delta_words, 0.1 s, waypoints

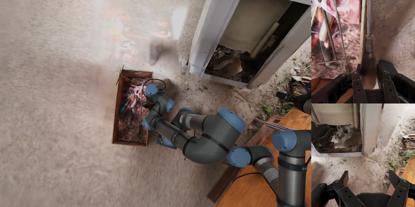R 673 784 177, 14 87 46, 96 -2 -27, 87. L -18 1185 163, -1 98 -21, 100 0 0, 36. Camera 1456, 1 99 17, 100 -1 0

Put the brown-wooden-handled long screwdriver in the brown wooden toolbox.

L left 22 up 13 near 43 tipnear 1 tipright 1 close 36
